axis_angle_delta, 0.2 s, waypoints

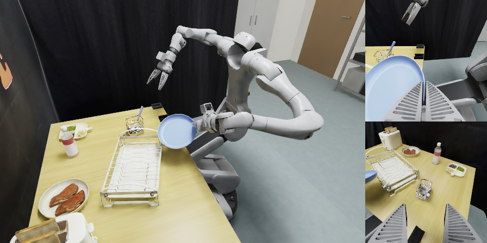R 437 -287 274, 62 31 -72, 50 -87 6, 92. L 311 104 195, 5 -83 -56, -100 -4 -4, 5. Camera 713 1018 893, -28 -78 -56, -94 34 0

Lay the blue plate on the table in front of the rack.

right position: 3.1 1.2 -2.5; rotation: -0.29 0.58 0.76 7.3; gripper: 7.5
left position: -3.7 0.2 -5.7; rotation: 0.74 -0.56 -0.37 12.3; gripper: 0.0
